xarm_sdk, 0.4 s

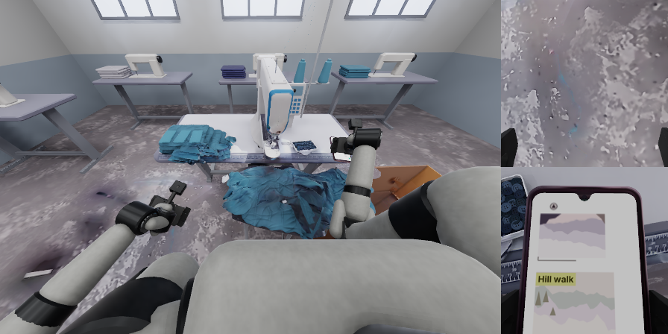R 593 -366 108, 72 -16 -67, -21 -98 0, 77. L 341 367 0, 54 19 -82, -23 -91 -36, 89. Base. Camera 67 60 520, 70 0 -71, 0 -100 0
right.set_servo_cartesian([592.7, -365.9, 108.3, 179.7, -47.5, -11.8])
right.set_gripper_position(726)
left.set_servo_cartesian([340.9, 367.1, 0.3, -156.7, -26.4, -24.9])
left.set_gripper_position(840)
base.move(0.0, 0.0, 0.0)

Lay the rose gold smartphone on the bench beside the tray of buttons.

right.set_servo_cartesian([592.6, -366.0, 108.3, 179.7, -47.5, -11.8])
right.set_gripper_position(599)
left.set_servo_cartesian([340.9, 367.2, 0.4, -156.6, -26.4, -24.9])
base.move(14.7, -12.5, -0.1)
